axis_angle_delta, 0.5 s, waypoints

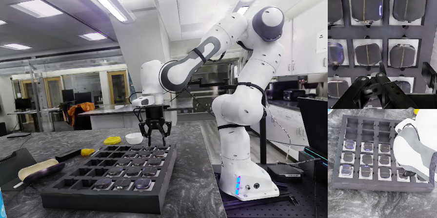R 321 -1 105, 0 2 -100, -100 8 0, 56. Camera 197 733 349, 11 -99 -13, -99 -10 -8

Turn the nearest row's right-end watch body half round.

position: -1.3 -7.0 -1.0; rotation: -1.00 -0.06 -0.03 1.2; gripper: 5.6
